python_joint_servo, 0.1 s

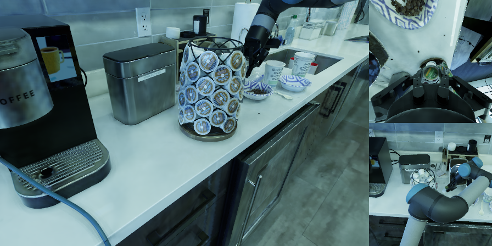R joints -198 -60 74 -79 -64 62, 640 47 148, -21 54 -82, -98 -12 18, 45. Camera 72 569 402, 74 -39 -54, -45 -89 2
arm.servo_j([-3.459, -1.047, 1.284, -1.382, -1.111, 1.080])
arm.gripper.move(0.045)

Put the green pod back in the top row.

arm.servo_j([-3.477, -1.019, 1.213, -1.256, -1.056, 1.029])
arm.gripper.move(0.005)
